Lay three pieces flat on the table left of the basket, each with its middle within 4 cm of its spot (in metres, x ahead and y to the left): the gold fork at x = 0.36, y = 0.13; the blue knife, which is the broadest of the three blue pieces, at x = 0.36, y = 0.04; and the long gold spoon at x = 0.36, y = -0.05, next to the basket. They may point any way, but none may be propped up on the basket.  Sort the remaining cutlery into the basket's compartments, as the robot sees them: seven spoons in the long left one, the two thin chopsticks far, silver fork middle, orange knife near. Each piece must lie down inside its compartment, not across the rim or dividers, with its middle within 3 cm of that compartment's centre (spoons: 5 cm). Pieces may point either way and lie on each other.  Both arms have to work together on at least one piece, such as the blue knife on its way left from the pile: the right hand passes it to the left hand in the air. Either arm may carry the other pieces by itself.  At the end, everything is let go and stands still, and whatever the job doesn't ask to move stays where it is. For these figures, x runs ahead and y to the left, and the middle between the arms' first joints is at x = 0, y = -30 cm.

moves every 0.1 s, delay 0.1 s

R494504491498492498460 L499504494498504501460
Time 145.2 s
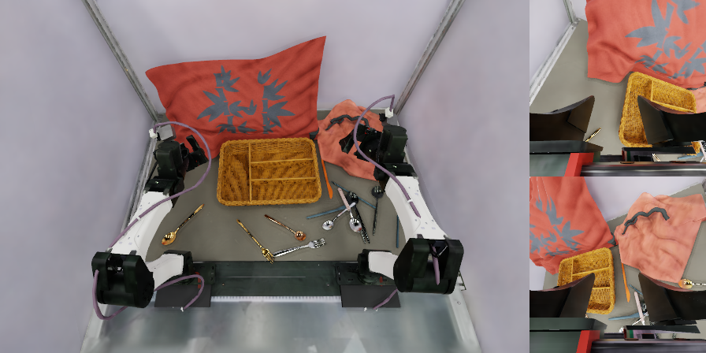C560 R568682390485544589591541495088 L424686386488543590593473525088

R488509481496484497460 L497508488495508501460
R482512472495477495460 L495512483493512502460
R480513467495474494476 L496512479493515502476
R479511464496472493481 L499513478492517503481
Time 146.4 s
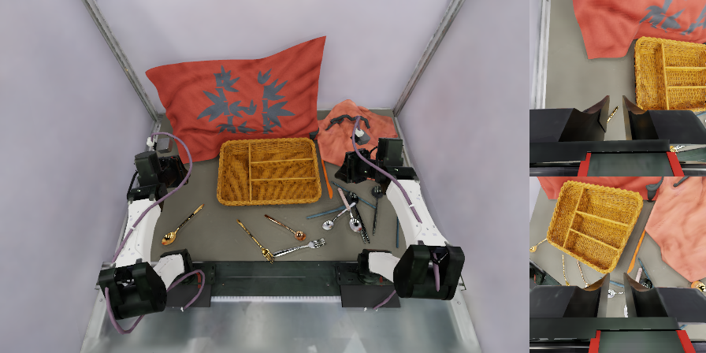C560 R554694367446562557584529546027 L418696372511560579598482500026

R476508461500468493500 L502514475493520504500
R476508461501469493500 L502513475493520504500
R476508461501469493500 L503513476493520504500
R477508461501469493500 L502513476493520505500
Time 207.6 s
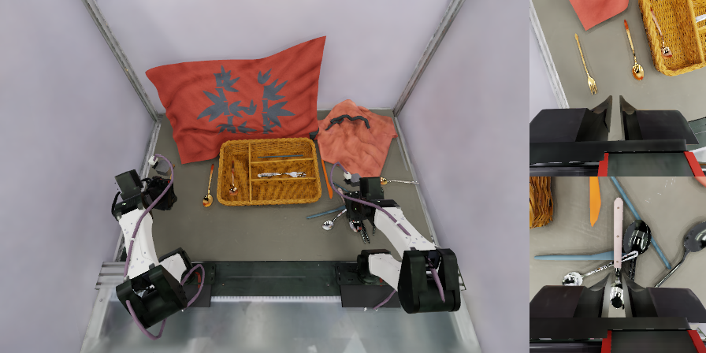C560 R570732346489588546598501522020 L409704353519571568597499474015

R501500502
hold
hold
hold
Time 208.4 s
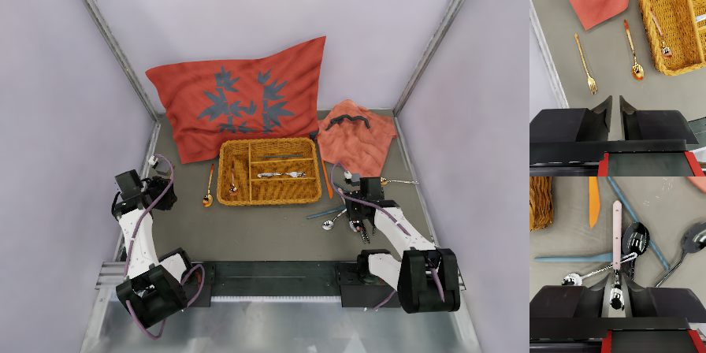C560 R571732347489587548598500522012 L409704353519571568597499474015

R500500500500500500488
R500500500500500500489
R500500500500500500489
hold
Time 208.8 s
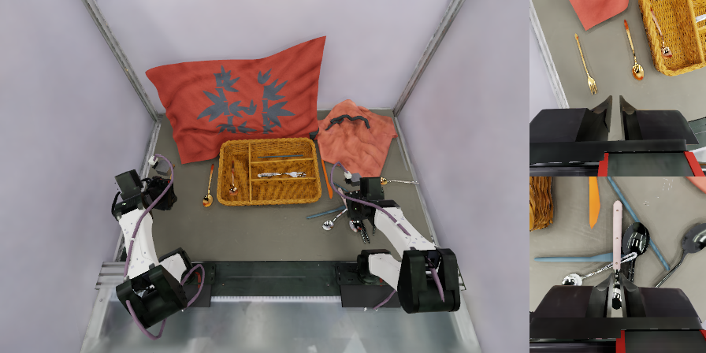C560 R571732347489587548598500522011 L409704353519571568597499474015

R500478500
R500456500
R500434500
R500421503
R500444497
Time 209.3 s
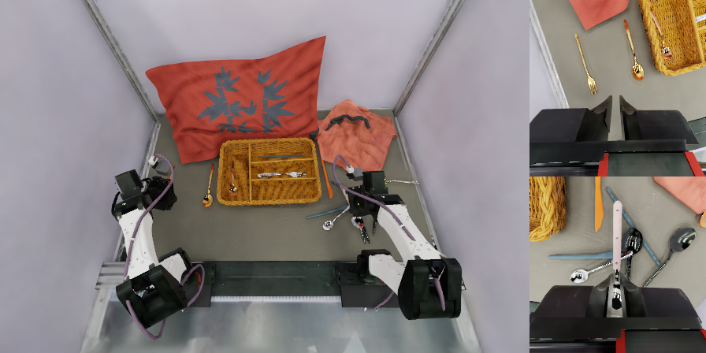C560 R571720349489586549598500522011 L409704353519571568597499474015

R500474488495500500490
R500496484493500500490
R500498488495500500490
R500495495
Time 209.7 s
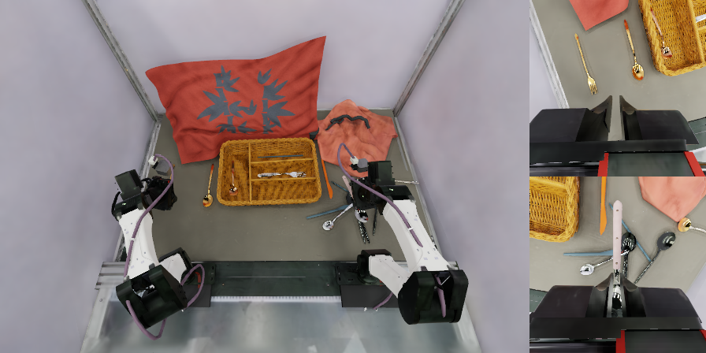C560 R571711347489587548598500522011 L409704353519571568597499474015

R500494498
R500493500
R500493502
R500493503
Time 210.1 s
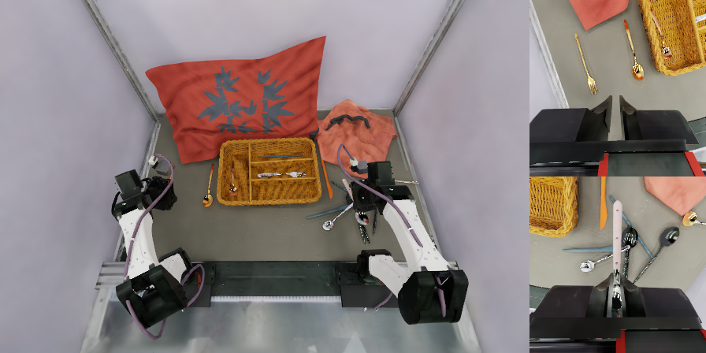C560 R571711346489588546598501522011 L409704353519571568597499474015

R500495503
R500498502
hold
hold
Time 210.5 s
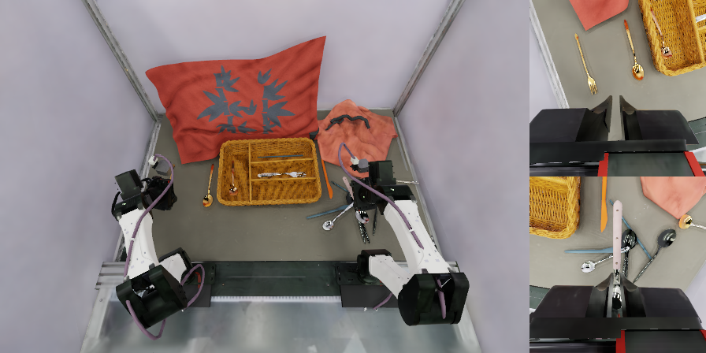C560 R571710347489587547598501521011 L409704353519571568597499474015

hold
R486500506500501500490
R472501511500501501490
R460501516500502502490
R455501520500504502490
R457500523501508502490
R458499525502510502490
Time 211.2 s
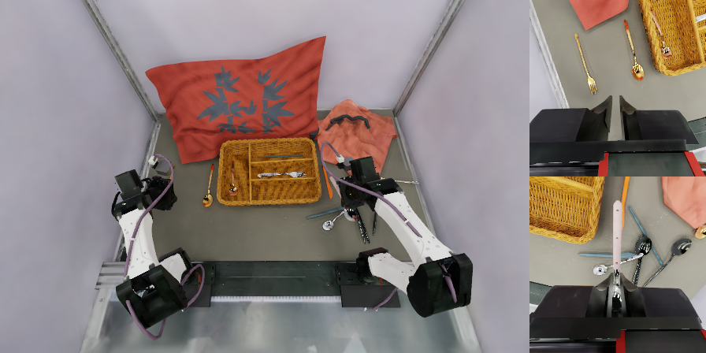C560 R559710349485589544596503527011 L409704353519571568597499474015

R472499519503509502490
R471499519503509502490
R469500519503509502490
R459500522503507502490
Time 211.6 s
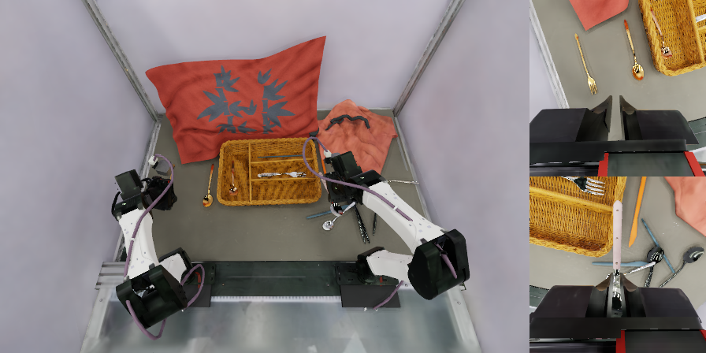C560 R548710354486589544597505522011 L409704353519571568597499474015

R453501522502506502490
R455501522502507502490
R456500523503508502490
R456500522503508502490
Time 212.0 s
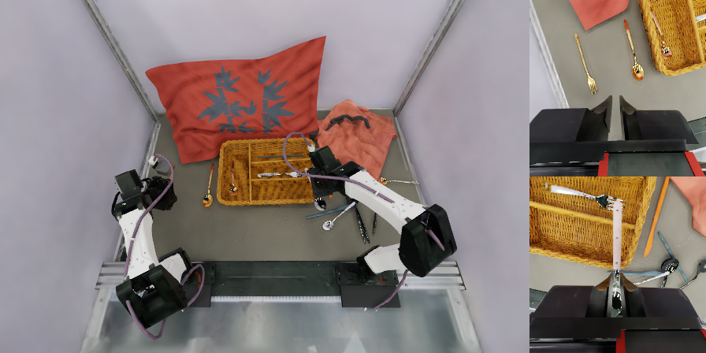C560 R533711360484589544597507521011 L409704353519571568597499474015

R455501521503507502490
R455501520503507502490
R455502520502507502490
R455503519502507502490
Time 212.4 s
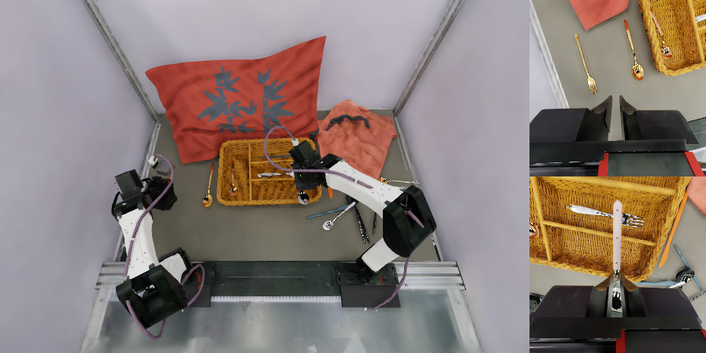C560 R521710365484588544598508520011 L409704353519571568597499474015

R455503519502507502490
R456504517501506501490
R457504516501506501490
R458505514501506500490
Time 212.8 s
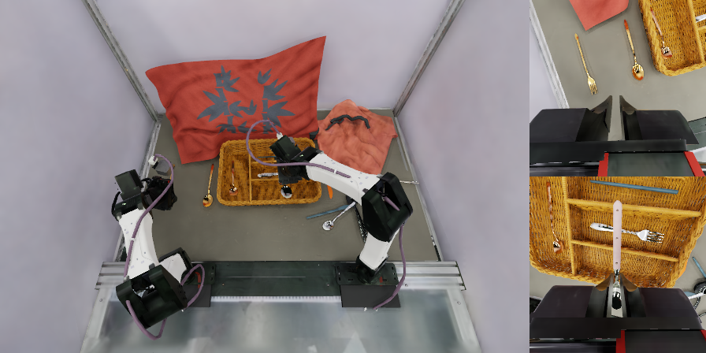C560 R506710372481587546598512517011 L409704353519571568597499474015

R473506507500505499490
R473507506500505498490
R471508507499505498490
R462507512500505499490
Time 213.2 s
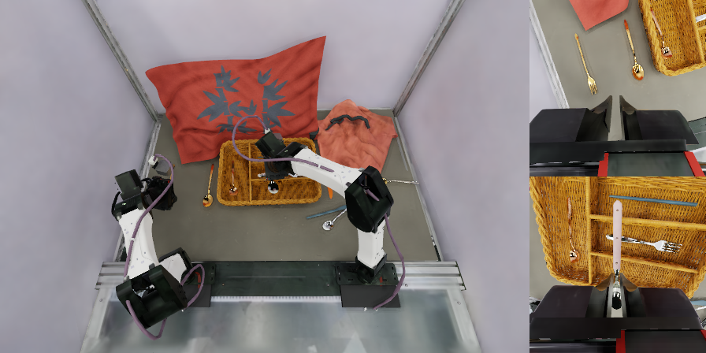C560 R494710377480586546598515515011 L409704353519571568597499474015

R458509511500505499490
R460510509499505498490
R460509509499505498490
R462513509499505497490
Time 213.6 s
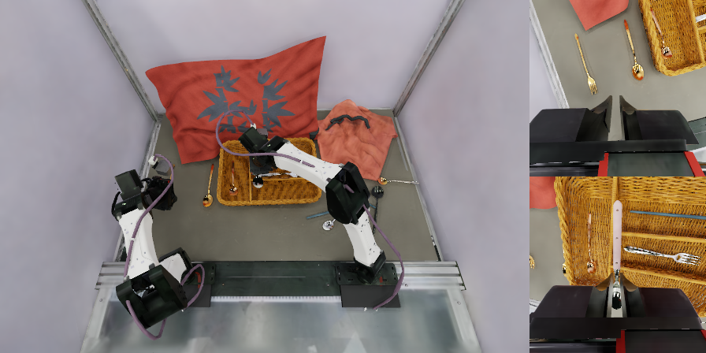C560 R481710382478585547597518514011 L409704353519571568597499474015

R465519507499505495490
R475522502498505493490
R487529497498505490490
R499533493498504488490
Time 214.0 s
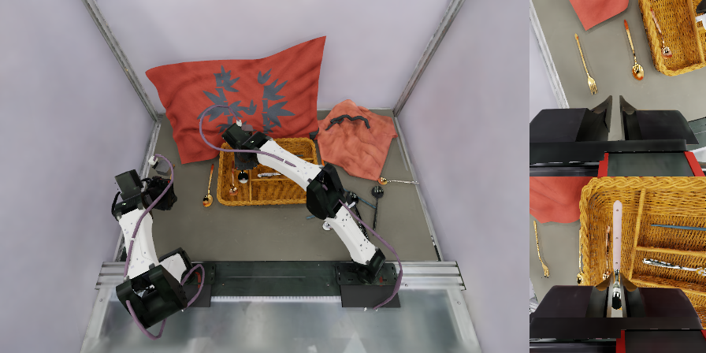C560 R467713388478585547598518512011 L409704353519571568597499474015

R504532493500504488490
R504528494501503490490
R501524496502503491490
R500519496502503493490
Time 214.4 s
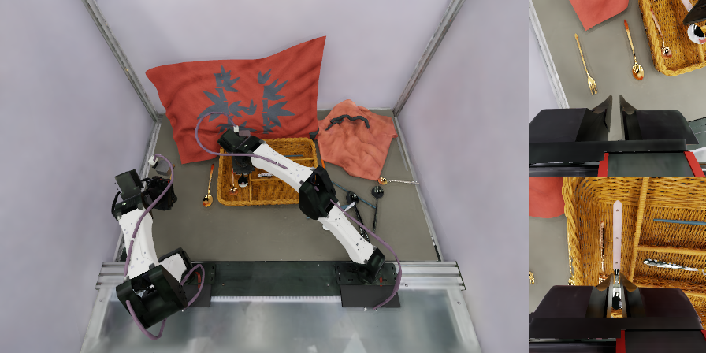C560 R468720387485587546599511511011 L409704353519571568597499474015

R500518496502503494490
R501518495501503495490
R501516495501503495490
R501518495501502495490
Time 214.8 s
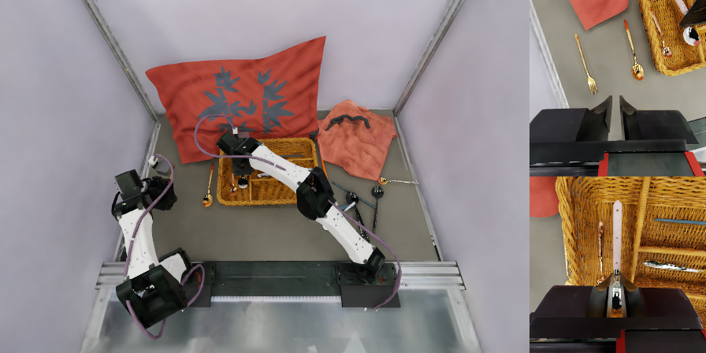C560 R468722387486587547599510511011 L409704353519571568597499474015

R501521495501502495490
R501521495501502496490
R501521495501502496490
R501518495501502496490
R500512496502502496490
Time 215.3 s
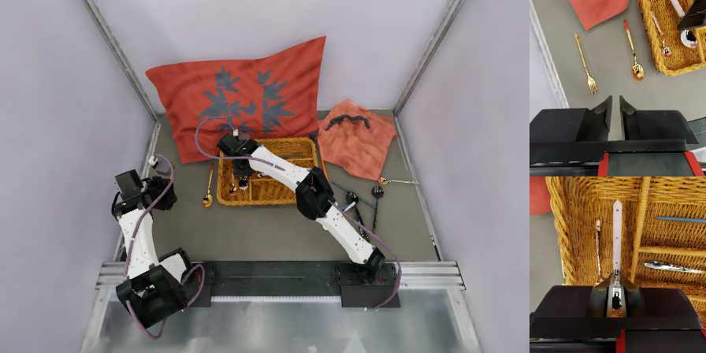C560 R468724387487588546599509511011 L409704353519571568597499474015

R499511496502502497490
R500511496501502497490
R501511496500501497490
R502507499
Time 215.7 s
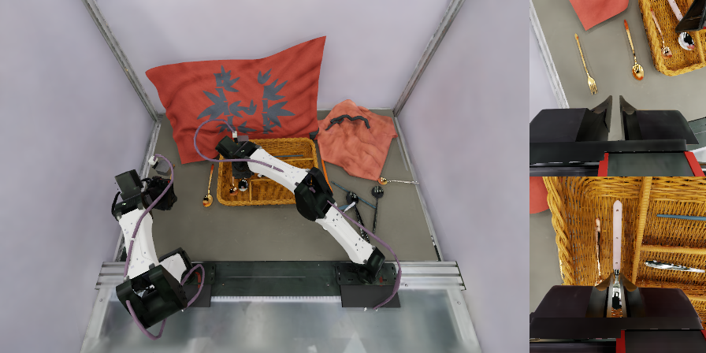C560 R468726386489587547599507510011 L409704353519571568597499474015

R502504501
R502502501
R502501500
hold
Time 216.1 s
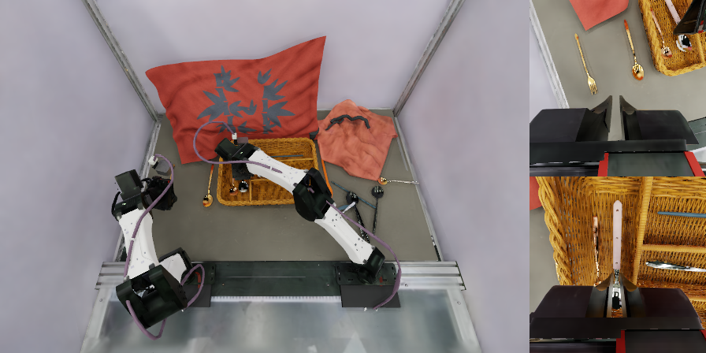C560 R468727386491587548599506509011 L409704353519571568597499474015

hold
R501498500
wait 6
R501499500500500500514
R500499500500500500511
R500499500500500500510
hold
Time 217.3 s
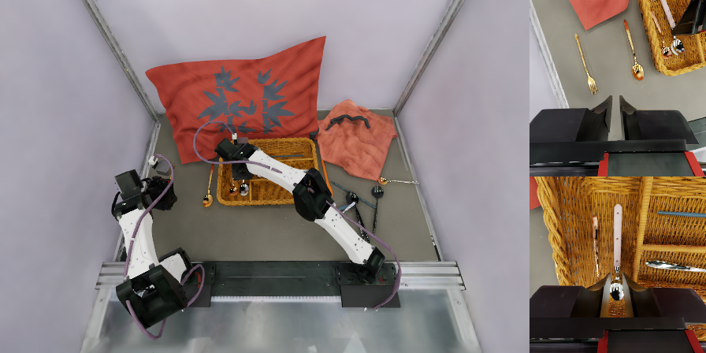C560 R468727386491587548599506509022 L409704353519571568597499474015

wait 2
R500476500504501502500
R500453500507501503500
R510441497509504504500
R517429494511507505500
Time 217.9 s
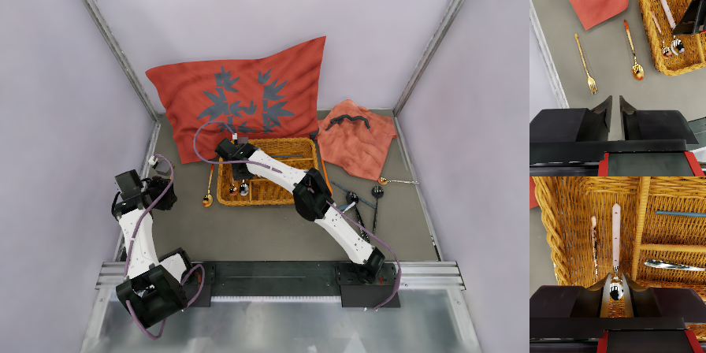C560 R469726386492587548600504509022 L409704353519571568597499474015

R527437488510510505500
R534453486508513504500
R536476485505514502500
R535490486503515502500
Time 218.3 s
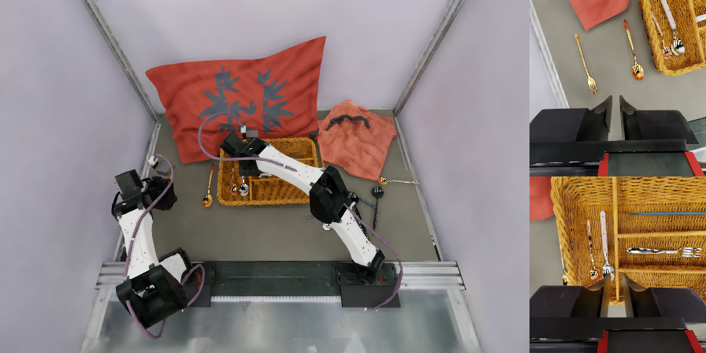C560 R479711381495584553600505501022 L409704353519571568597499474015

R535495488503515502500
R538492488503516503500
R526485494505513504500
R526482495506513505500
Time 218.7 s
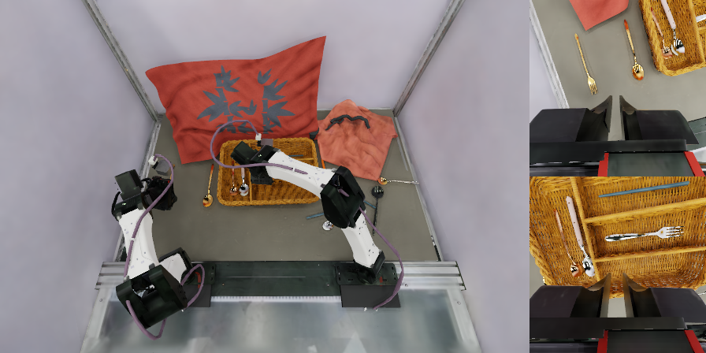C560 R491714373505586551599501489022 L409704353519571568597499474015

R530485495505514504500
R541492489503516502500
R533491494503514502500
R535491494503514502500
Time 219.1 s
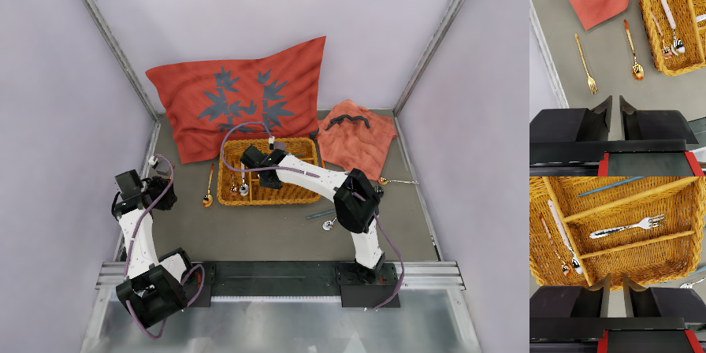C560 R501712368510586551597502477022 L409704353519571568597499474015

R537492492503515501500
R546495486502516500500
R536493491502513500500
R537493490502514500500
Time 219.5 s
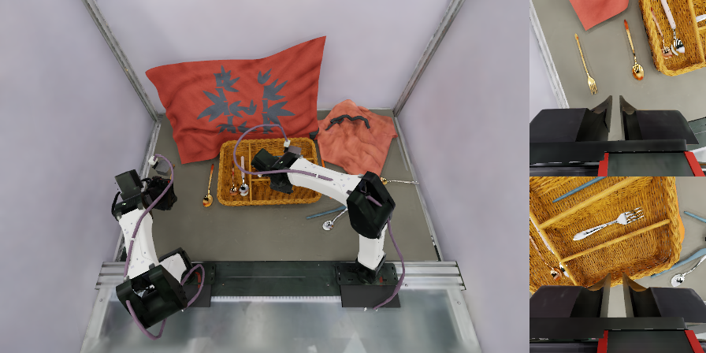C560 R510712364515586549594502467022 L409704353519571568597499474015

R539495489502514500500
R547499484500516499500
R539497488500513499500
R538495489501513499500
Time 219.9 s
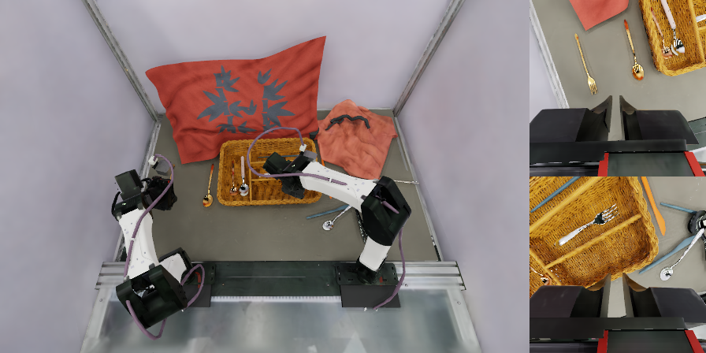C560 R520712360521586547590502456022 L409704353519571568597499474015

R540498487501514498500
R548501482499515497500
R539499486500513498500
R539499487500513498500
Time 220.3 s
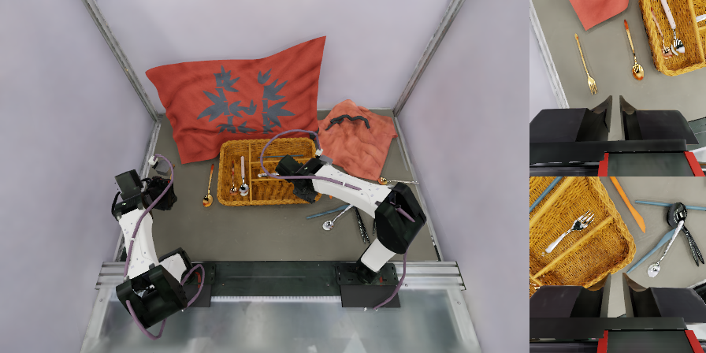C560 R532711355527586542583502444022 L409704353519571568597499474015

R540501485500513498500
R541503484499513497500
R544505482499514497500
R541507483499513498500
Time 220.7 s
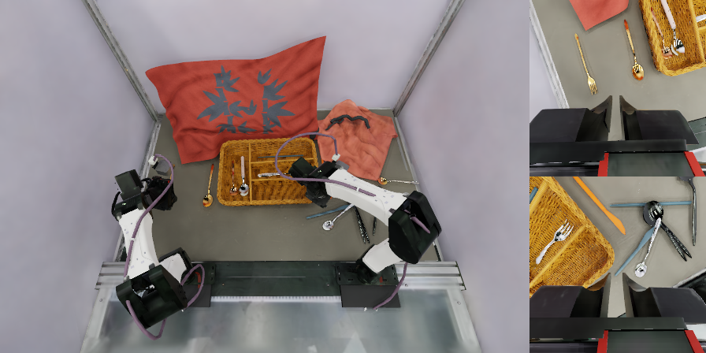C560 R541712351531587539576502436022 L409704353519571568597499474015

R538509484498512498500
R534509486498510498500
R527509489499508498500
R522510490499507498500
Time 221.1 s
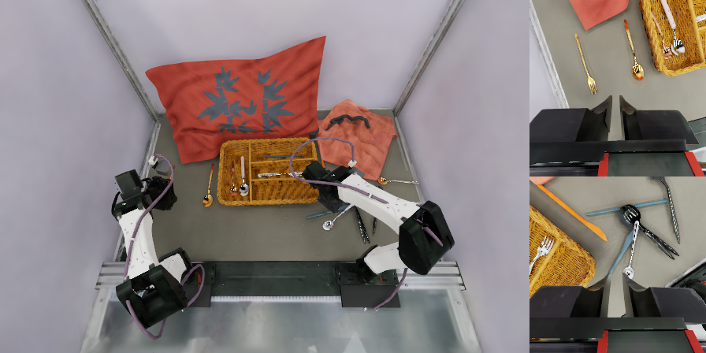C560 R551714347536587534569500427022 L409704353519571568597499474015

R518508492499506499500
R514506495500505500500
R513505496500505500500
R511505496500504500500
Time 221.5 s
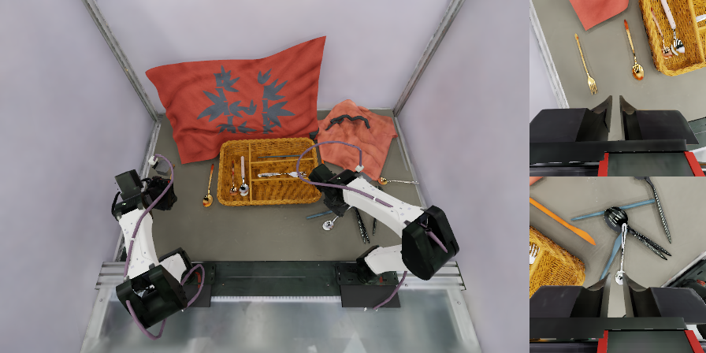C560 R557717344538587531565499424022 L409704353519571568597499474015

R510505496500504500500
R510506496500504500500
R510505496500503500500
R507503497
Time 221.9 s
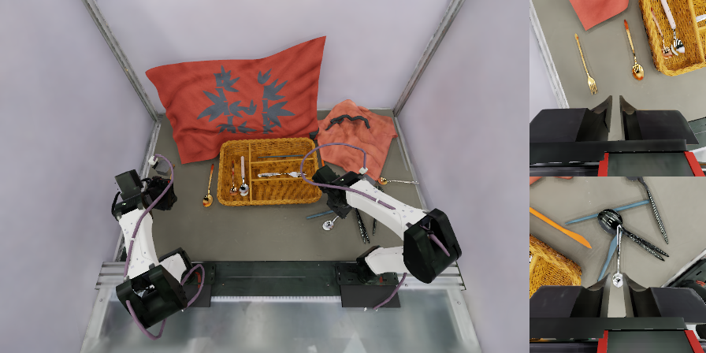C560 R559718344539587530563499422022 L409704353519571568597499474015

R504502498
R503501499
R503502498
R503502498
R503502498
R503501498
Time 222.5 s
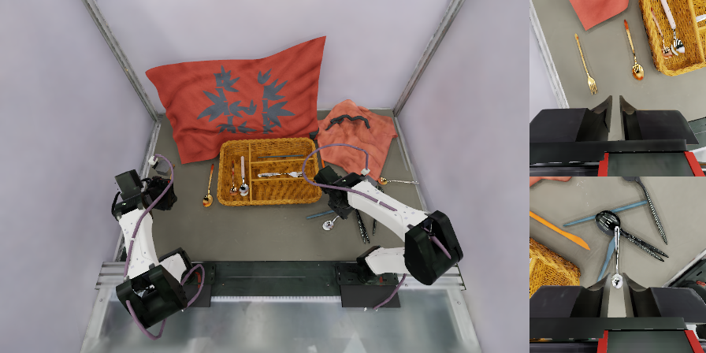C560 R560718343539587530562499421022 L409704353519571568597499474015

R502501499
hold
hold
hold
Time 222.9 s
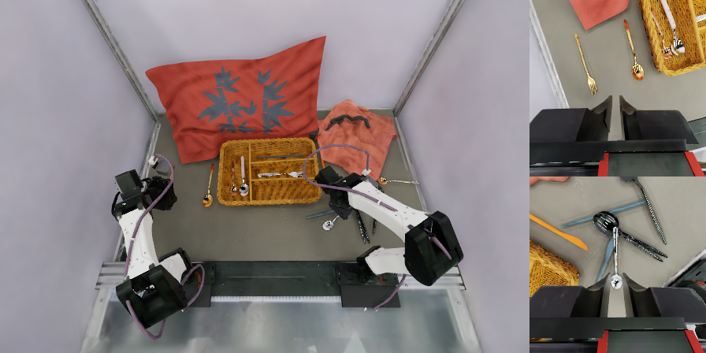C560 R560719343540587530561499421022 L409704353519571568597499474015

hold
R498511501
R497520502500501500500
R497524503
R497524504
R496520505
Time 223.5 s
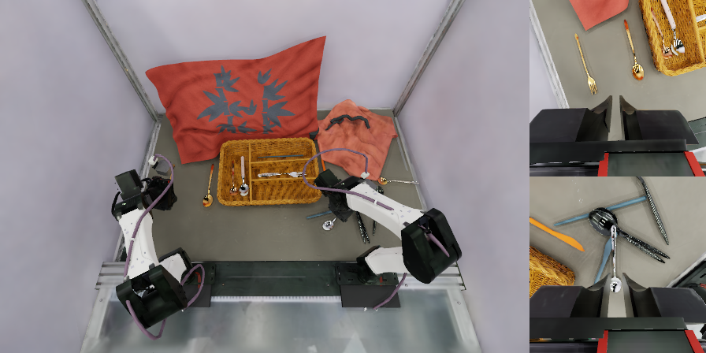C560 R560723342540587529561498421022 L409704353519571568597499474015

R496515505
R497513504
R497512503
R498511502
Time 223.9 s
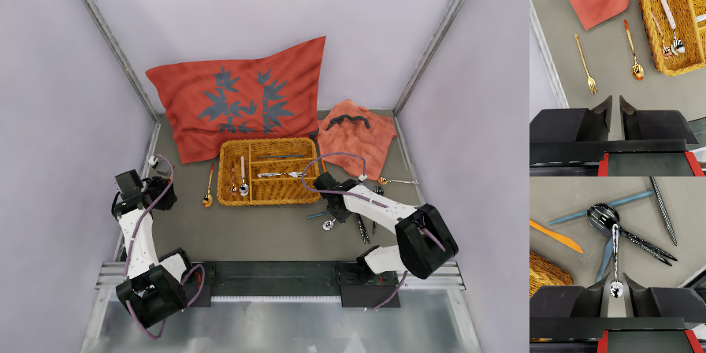C560 R560728343539587530561499421022 L409704353519571568597499474015

R498511501
R498511501
R499510501
R499509501
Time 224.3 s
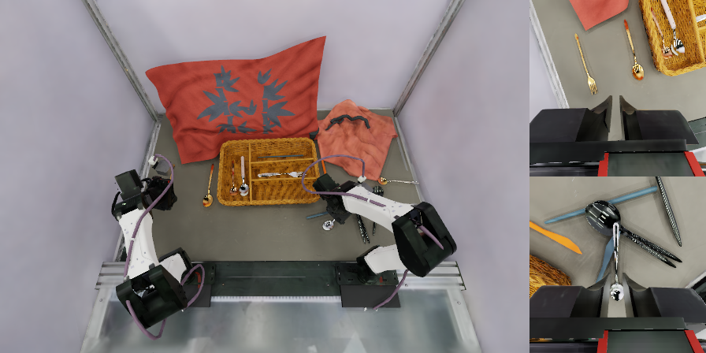C560 R560730343539587530561499421022 L409704353519571568597499474015

R499508501
R499506501
R499505500
R499504500
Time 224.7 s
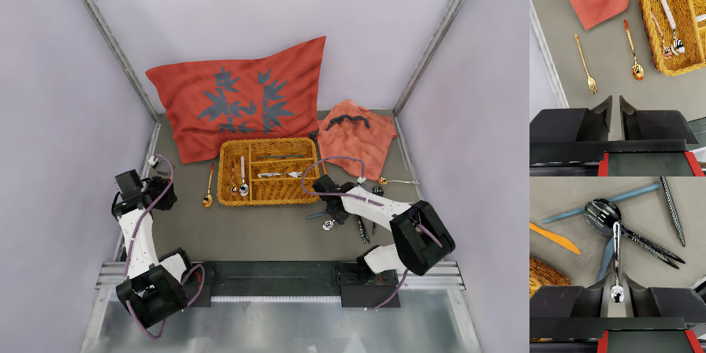C560 R560731344539587530561500421022 L409704353519571568597499474015

R500504500
R500504499
R500503499
hold
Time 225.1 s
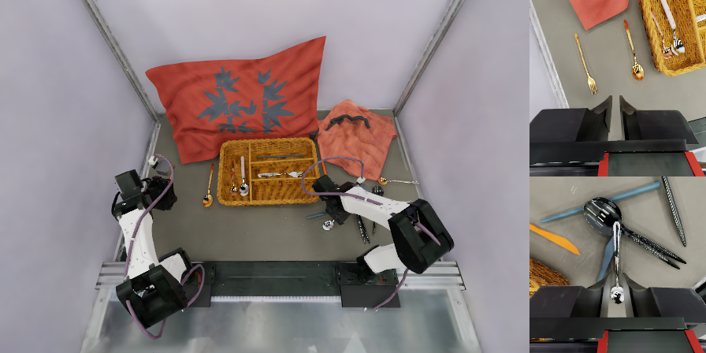C560 R560732344540587530561499421022 L409704353519571568597499474015

hold
hold
R500500500500500500478
R500500500500500500478
